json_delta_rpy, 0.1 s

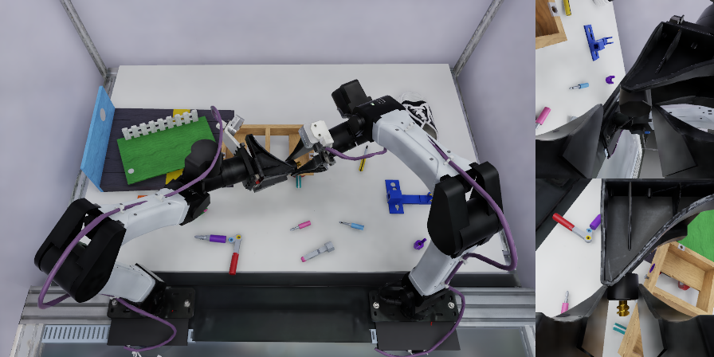R 266 -25 203, -28 89 -36, 89 39 26, 29. L 257 -4 194, 43 -89 -17, -16 -26 95, 52. Camera -181 12 955, 48 2 -88, 1 -100 -2

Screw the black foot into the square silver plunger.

{"right": {"grip": 0.20}}
